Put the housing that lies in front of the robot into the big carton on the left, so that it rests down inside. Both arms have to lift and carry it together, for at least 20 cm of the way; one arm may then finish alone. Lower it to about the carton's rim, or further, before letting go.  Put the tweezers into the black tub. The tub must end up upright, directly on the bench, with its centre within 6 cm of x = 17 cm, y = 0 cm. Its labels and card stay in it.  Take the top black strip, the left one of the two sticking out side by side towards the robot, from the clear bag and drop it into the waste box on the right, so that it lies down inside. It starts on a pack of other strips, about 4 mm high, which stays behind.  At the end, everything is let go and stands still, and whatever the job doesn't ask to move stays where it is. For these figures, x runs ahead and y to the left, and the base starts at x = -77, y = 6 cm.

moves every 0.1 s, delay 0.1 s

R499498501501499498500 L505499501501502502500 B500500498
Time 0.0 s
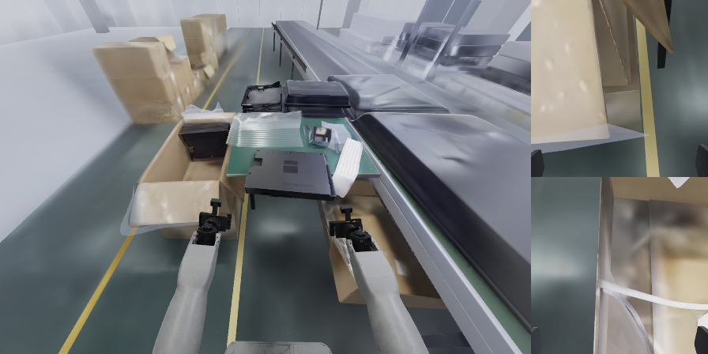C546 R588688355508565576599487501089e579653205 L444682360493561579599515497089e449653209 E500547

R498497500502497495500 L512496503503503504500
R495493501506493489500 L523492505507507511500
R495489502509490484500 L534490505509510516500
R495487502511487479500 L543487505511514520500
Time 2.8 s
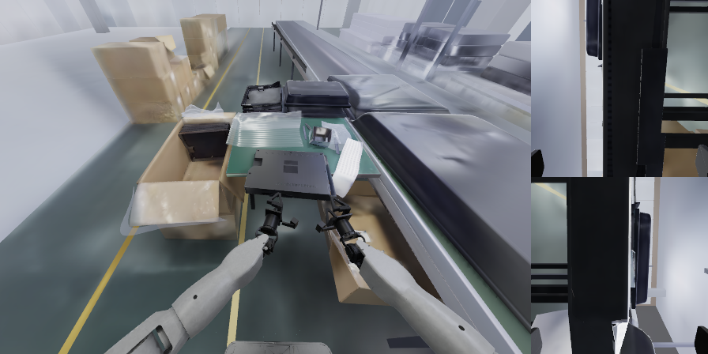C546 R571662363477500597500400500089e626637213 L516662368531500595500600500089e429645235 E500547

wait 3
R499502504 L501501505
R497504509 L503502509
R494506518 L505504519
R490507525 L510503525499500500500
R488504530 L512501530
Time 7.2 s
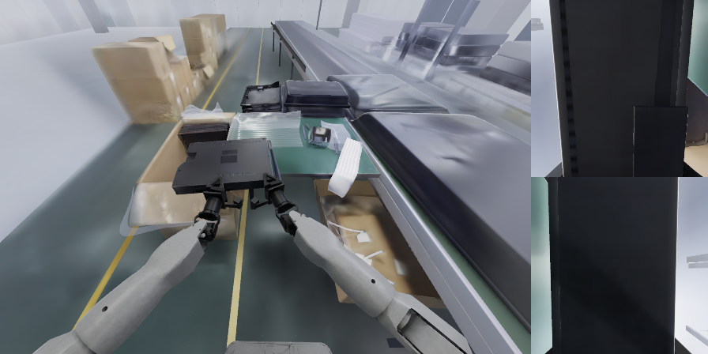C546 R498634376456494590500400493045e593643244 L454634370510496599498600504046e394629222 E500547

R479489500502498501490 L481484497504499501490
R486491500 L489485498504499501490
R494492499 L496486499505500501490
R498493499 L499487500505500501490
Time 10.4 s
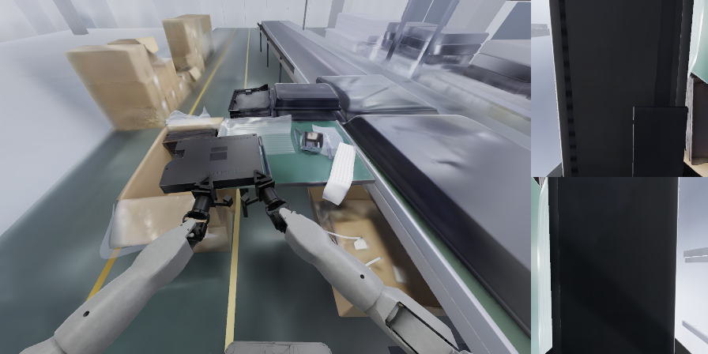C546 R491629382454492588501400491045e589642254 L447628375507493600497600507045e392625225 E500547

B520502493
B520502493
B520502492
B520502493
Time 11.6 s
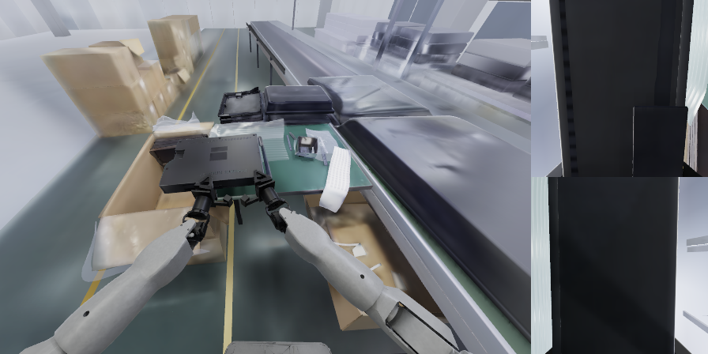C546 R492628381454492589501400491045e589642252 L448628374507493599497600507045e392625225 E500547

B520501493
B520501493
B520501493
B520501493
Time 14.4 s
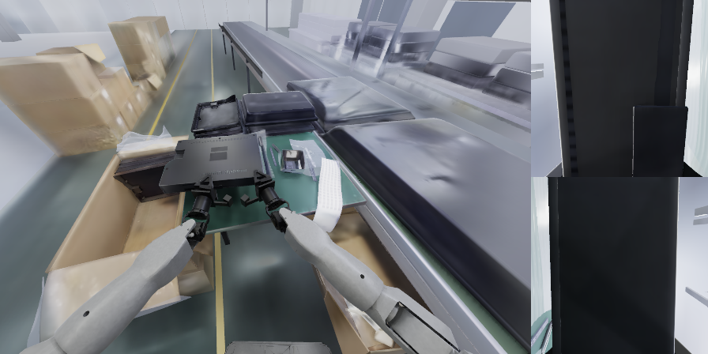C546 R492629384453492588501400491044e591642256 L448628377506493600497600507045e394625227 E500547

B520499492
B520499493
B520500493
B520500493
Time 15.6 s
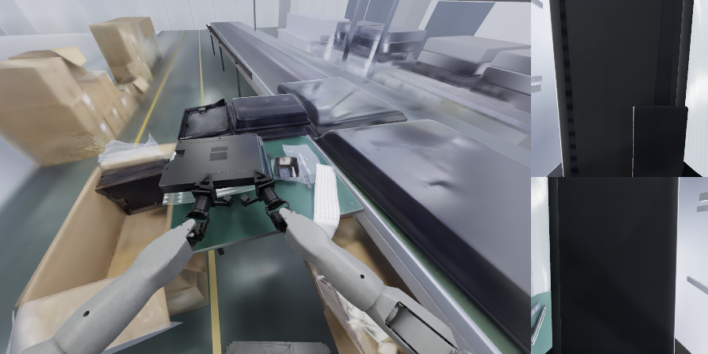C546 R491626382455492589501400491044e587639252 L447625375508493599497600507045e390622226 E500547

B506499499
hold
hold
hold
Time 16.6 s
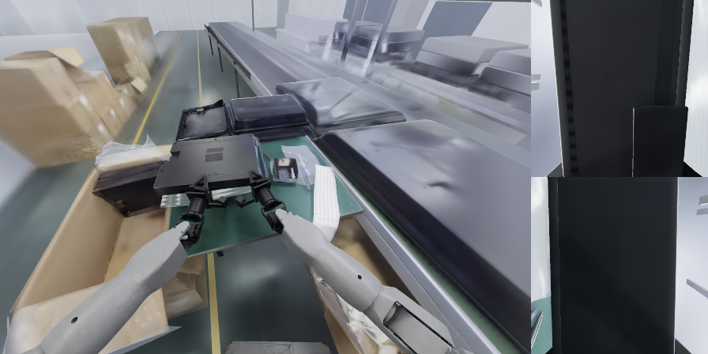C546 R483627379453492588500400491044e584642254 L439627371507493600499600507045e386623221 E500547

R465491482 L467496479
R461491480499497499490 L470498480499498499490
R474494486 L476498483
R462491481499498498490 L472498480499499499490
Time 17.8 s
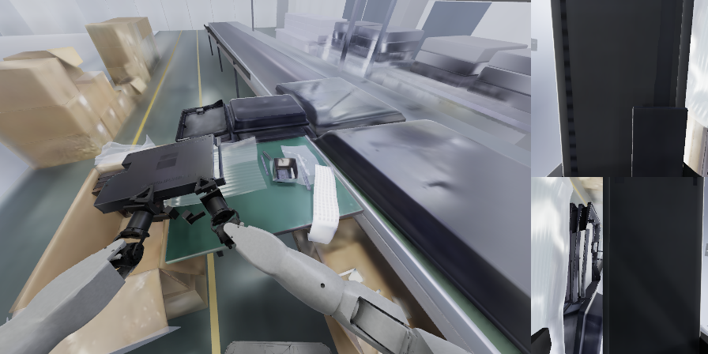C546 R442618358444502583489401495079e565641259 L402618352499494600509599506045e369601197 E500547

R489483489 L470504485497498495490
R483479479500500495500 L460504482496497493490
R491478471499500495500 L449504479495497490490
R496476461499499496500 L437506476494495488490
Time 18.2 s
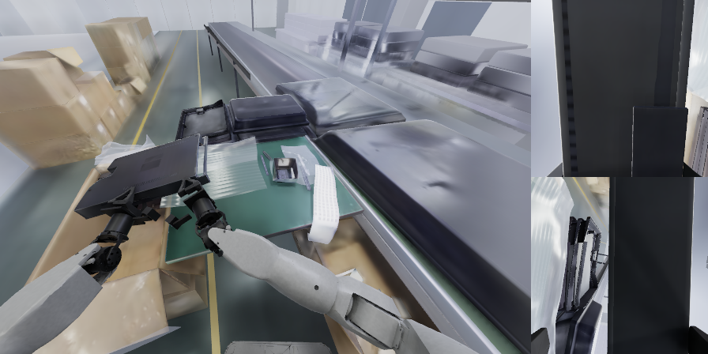C546 R435613350443508582481402496080e562639262 L390615347498497600517598504045e369597189 E500547

R510479464 L430512475493493487490e521515466
R520489470499502502500 L433520474492493486490e525522470
R532498488494505510460 L433524473492494484490
R537505499490506516460 L427521474492492484490
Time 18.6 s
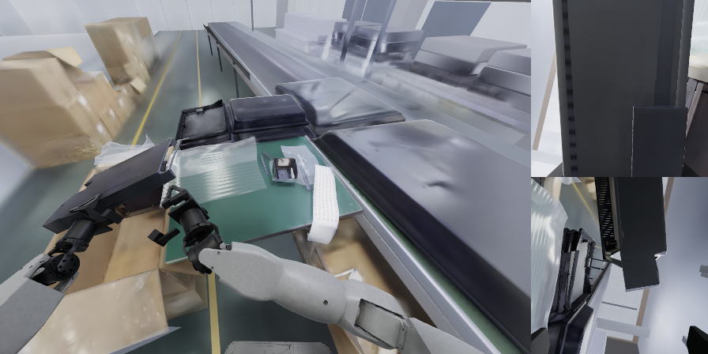C546 R436604334441508581482402496073e565640260 L365617340491506599534594497045e374600178 E500547

R545511511485508523474 L436522480492493488490e514517494
R549515517482508526494 L450522485493495489490e515522500
R550517520481509528500e497521438 L460525489495496489490
R549516519481509528500e490517439 L461530490494495489490
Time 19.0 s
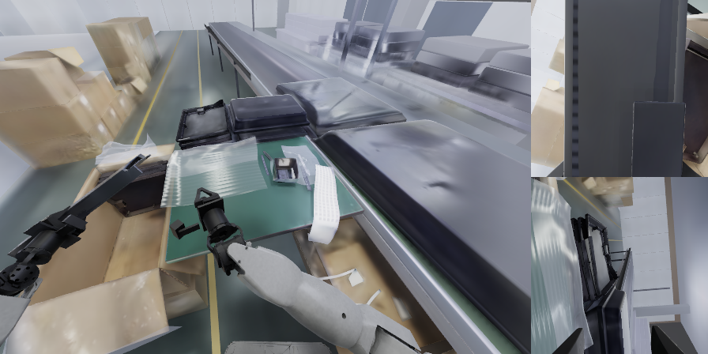C546 R452607339446506584512402514039e568647245 L342625333484519597550586492045e379606176 E500547

R548516518480508530500e485514441 L469531496493497492490
R548515518480509532500e482511444 L475531501493498492490e499508515
R533511512487507521500e493505469 L487520503496500495490e501508512
R515508504494503508500e505501494 L494506502e501505505
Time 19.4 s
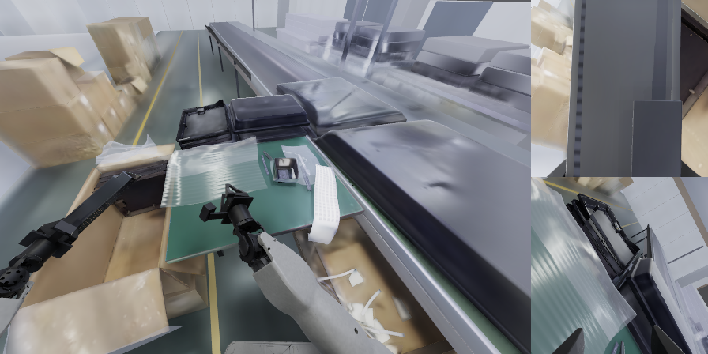C546 R468611346452506588547417531039e565651229 L331637331481530594560579487044e379608179 E500547

R518506507492503511500 L494518503497499497490
R523502512493505510500e503501496 L495518503497500497490e498501507
R533505515490507515500 L492530503494499495490
R535512515484505524500 L491538505493498495490
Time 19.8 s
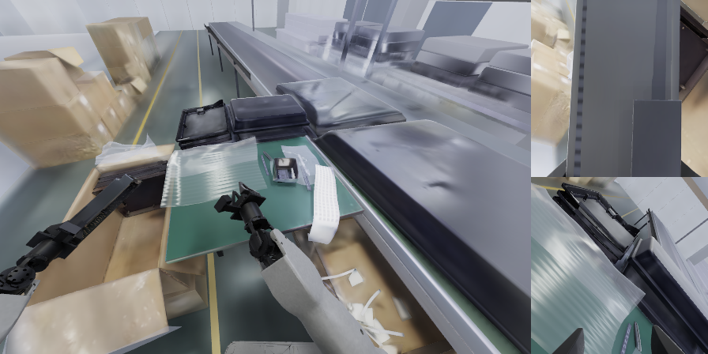C546 R475612348455506589561429536039e564652224 L329643332481533592563576485044e380610182 E500547

R556515526480511530500 L492546509492498494490
R531512513487507519500e487500484 L495528506495500496490e497503514
R524510511488505517500e489499493 L495524507496500496490
R518506509491503510500e502500503 L494511506e497501511
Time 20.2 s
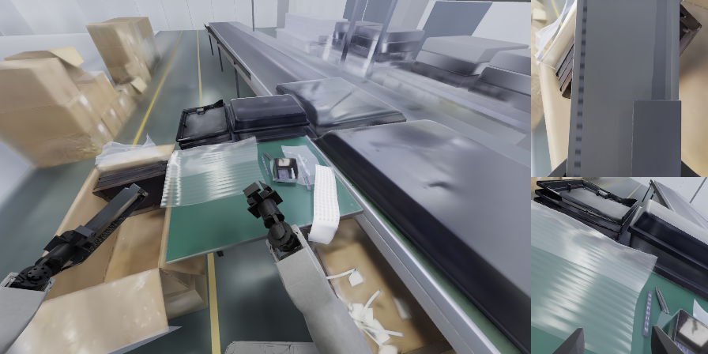C546 R489616354459510591582461542039e557652216 L328659334481543589568571480044e379612188 E500547

R540508521488509513500 L496524507496499497490
R534512520484507518500 L496536506494499496490
R545514528482511520500 L495544508492498494490
R537514526483511517500e481496514 L494537507493499494490
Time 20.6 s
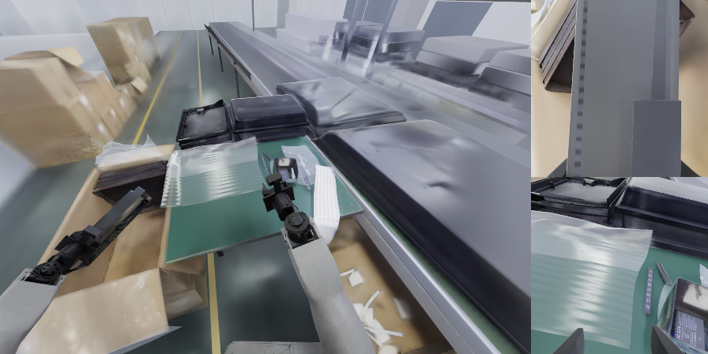C546 R504618363465516592592488537039e554652217 L327670337481548586570567477044e379614194 E500547

R517511515489506509500e502499515 L493515506497499497490e500503514
R521510518490505506500 L494510506499499498490
R532512525486508506500 L496512503
R535512530484510507500e490494531 L498515501497500498490
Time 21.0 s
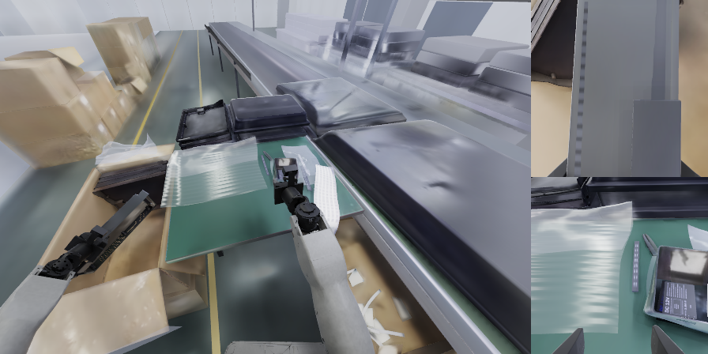C546 R515623370471528592596508528039e550651222 L325678339481553583573564476044e380617200 E500547

R523509530485508505500e497494537 L500510498498501498540
R524509530486507501500 L500504498499501498540
R535515539483510496500 L499504497499501499540
R533518544479511496500e574485576 L501509494497501498522
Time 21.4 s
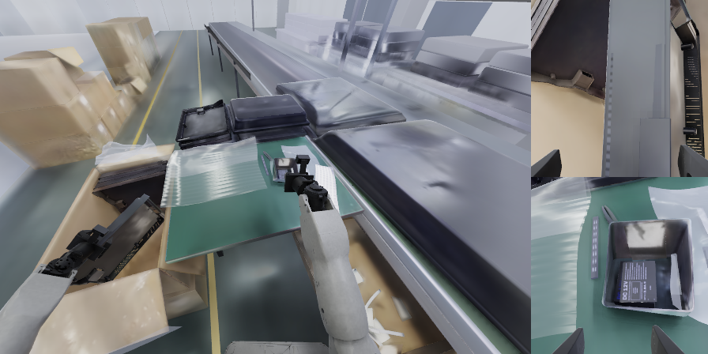C546 R526629381481545587598518512039e548648235 L325678341481552583573564477076e381617202 E500547

R533519551478508494500e587476587 L502510490496501498507
R553525560475512490500e583464594 L503510487496501498500
R552524560479509491500e571462584 L503500483497500498500
R545519557484505493500e559461573 L504496478496500498500
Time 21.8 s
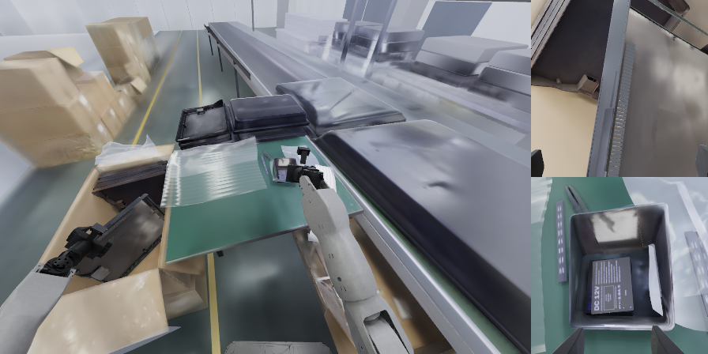C546 R530634392488560579598518502039e564644253 L325675341481550584573565478089e380616200 E500547

R537512547489502495500e549466557 L506492473496501498500
R532507537494501496500e541472541 L507492471496501498500
R526500523498502497500e530482524 L507496473496501498500
R516497509 L507501476495501499500
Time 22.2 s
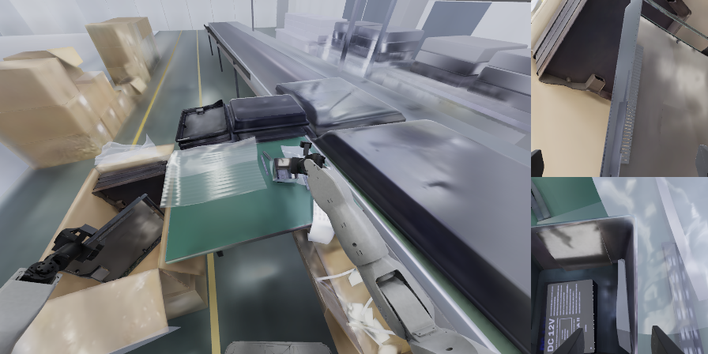C546 R538640406491569572599514499039e578635269 L326666335481550585573565479089e379613192 E500547

R504499500 L506505481495500498500
R496502498 L505507485496500498500
Re511496503 L503510489497500498500
Re511496503 L502511491497501498500
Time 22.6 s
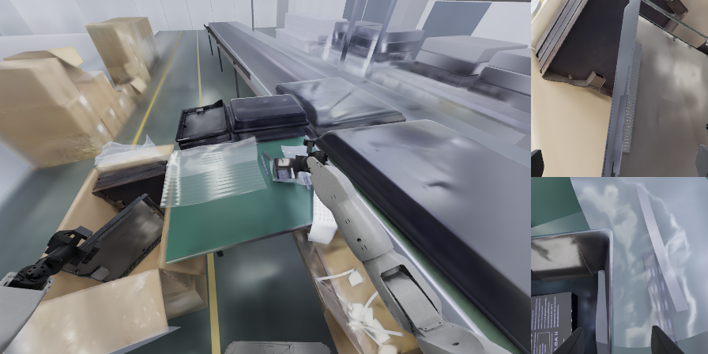C546 R540640407493569572599513497039e582633271 L327663331481551584573565477089e378611187 E500547

R505499500 L501512492497501498500
R508495503 L501512492497500498500
L501511493497500498500
R496502498 L501511493497500498500
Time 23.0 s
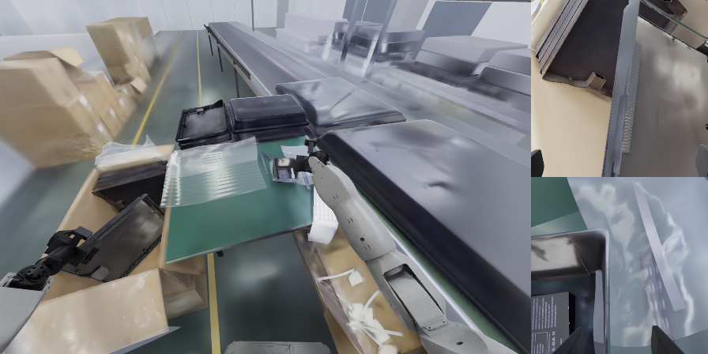C546 R542640407493569572599513497039e583632271 L327663331481551584573565477089e378610187 E500547

L501509494
L500506496
L500504498
L500502499
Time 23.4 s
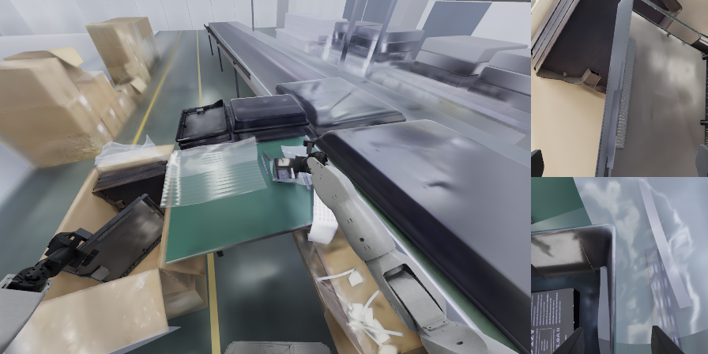C546 R541640407493570571599513497039e584632271 L327664330482553583573563476089e378610187 E500547

hold
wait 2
R499503502
R498505505
R496510510
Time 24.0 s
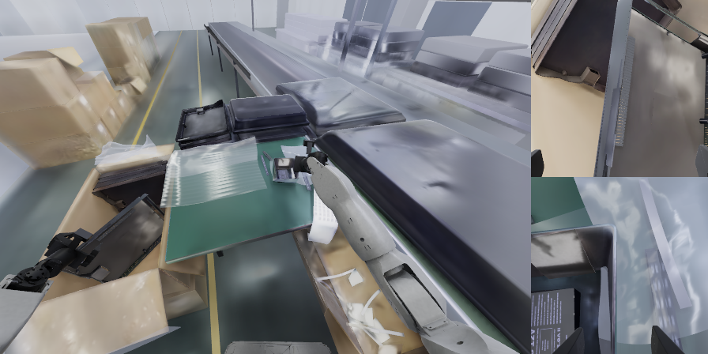C546 R540640407492570571599513498039e584632272 L327665329482553583574563476089e378610187 E500547

R495515513499501500500e505489513
R496519513e507489513
R500517514
R507515514
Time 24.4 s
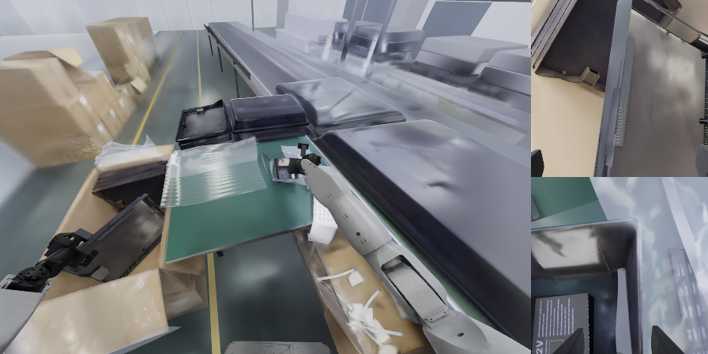C546 R536646411491570571599514499039e585629275 L327665329482553583574563476089e378610187 E500547

R504516510
R499512505
R500508503e507494505
R500503502500500500461e507495505
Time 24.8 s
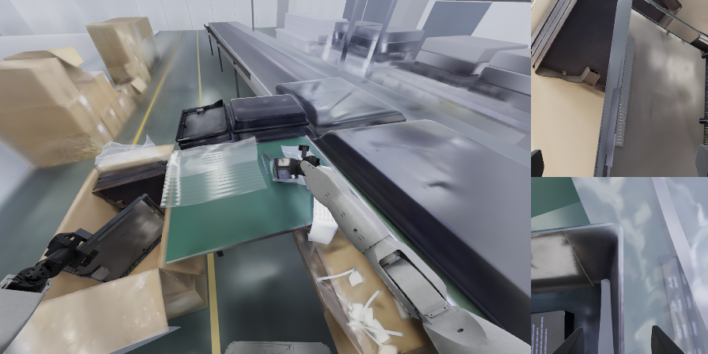C546 R538652414493570571599513497039e585628277 L327665329482553583574563476089e378610187 E500547

R503499503500500500461
R506497503500501499475
R502500501500500499495
R500500501500500500495
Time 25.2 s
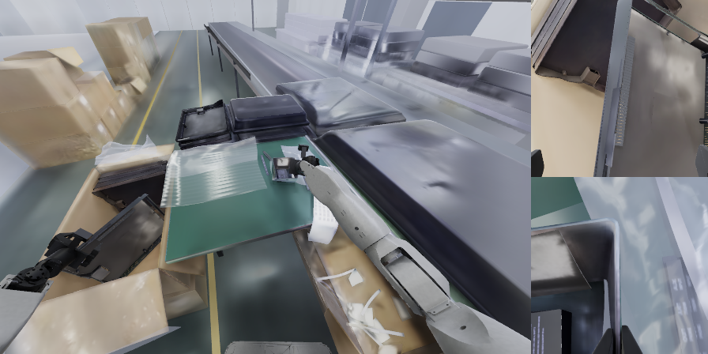C546 R537652414492570571599514498005e587627278 L327665329482553583574563476089e378610187 E500547

R501500501500500500495
R501496500
R500492500500500501495
R500485500500500503495
R500479501501501504495
R497480501501500504495e509494504
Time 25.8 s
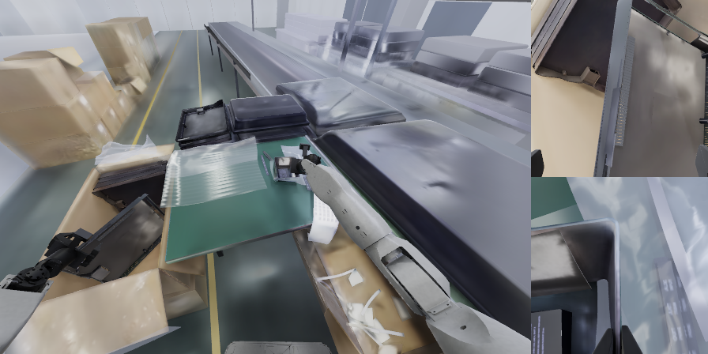C546 R539649415492571570599514497005e587626279 L327665329482553583574563476089e378610187 E500547

R497487500e511493505
R501492501
R504493503
R501495502
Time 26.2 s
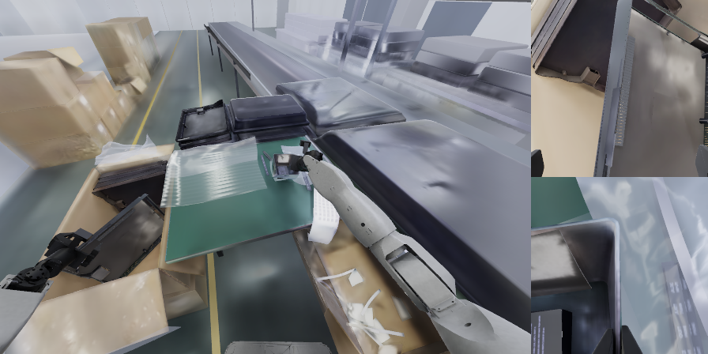C546 R538646414490571570599517497005e589625280 L327665329482553583574563476089e378610187 E500547

R498497501
R499497501
R498497501
R498497501
R499498500
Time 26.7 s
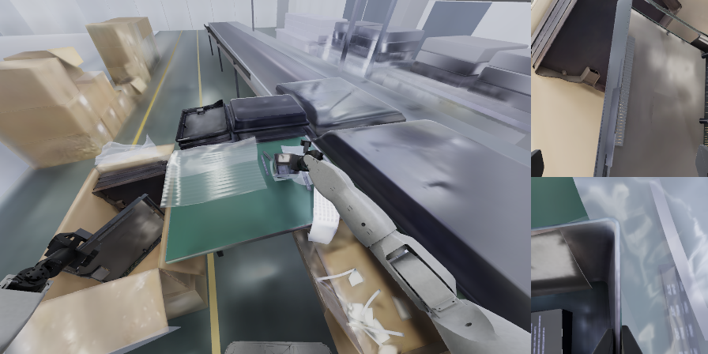C546 R538645414490571570599517497005e589625280 L327665329482553583574563476089e378610187 E500547

hold
hold
hold
hold
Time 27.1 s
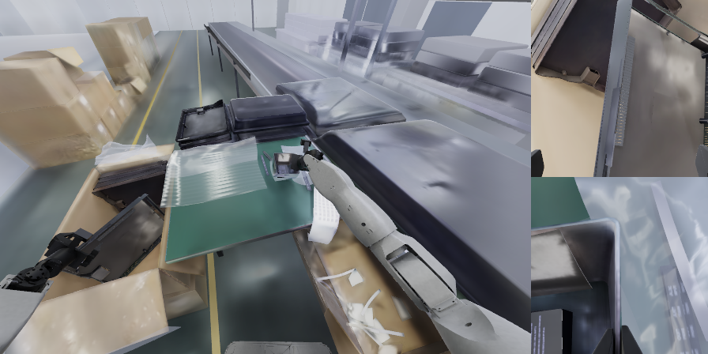C546 R538645414490570570598517497005e590625280 L327665329482553583574563476089e378610186 E500547

R498500497500499501495 L502495500501500499500
R495500494500498501495 L504491500501499498500
R488501484500495500495 L509480501503498495500
R482504476500493499495 L513470502504497493500
R475507467499490499495e517504489 L519459502506496491500
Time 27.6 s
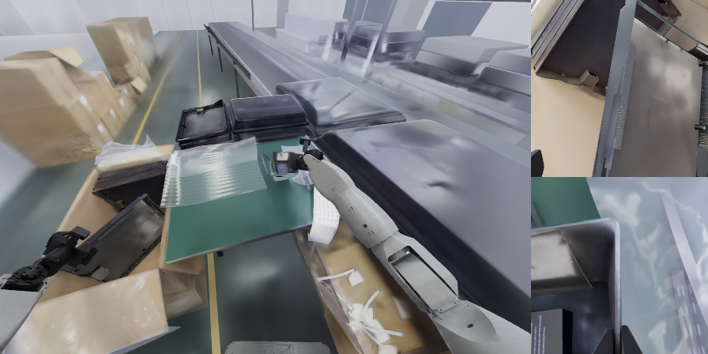C546 R535642412487569572598518501005e591625279 L329659330483552584577560479089e379611185 E500547

R471509462498489499495e519504488 L523455502507495489500
R474504461499489499495 L526458502507496489500
R476500464501490499495 L527462504506496490500
R471503461500489500495 L531467506504497491460
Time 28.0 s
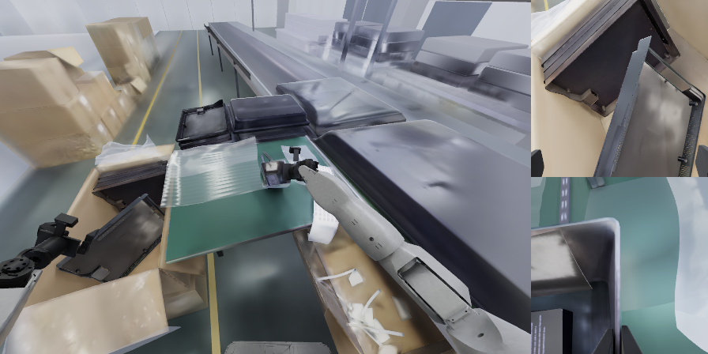C546 R523644398476569568597518515005e596627274 L338642331484547587587549489089e383614181 E500547

R469505460499488500495e516499494 L534469510504498491460
R469506459499488499495e518495497 L539471515505500491460
R473503462500489499495 L542473517504501491460
R477495469502491499495 L547479520503502492462
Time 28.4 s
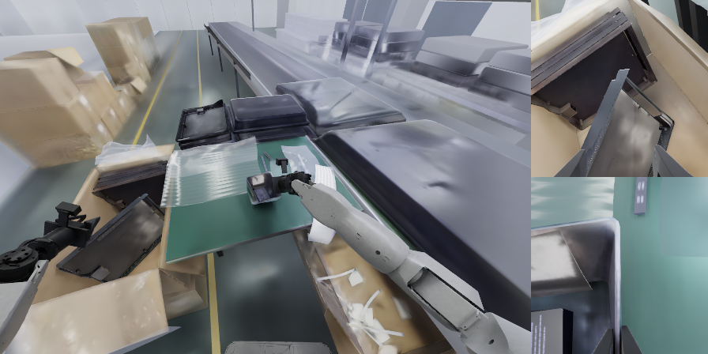C546 R509646382465570562593518531005e601628271 L352631334489545588593537492031e387618182 E500547

R472497465501489500495 L553483523502503492478
R472505464499489499495e512492503 L555487524501504492500
R477509468499491499495e513490506 L552488524501504493500
R489509483500495499495 L551489524502504494500e511517524
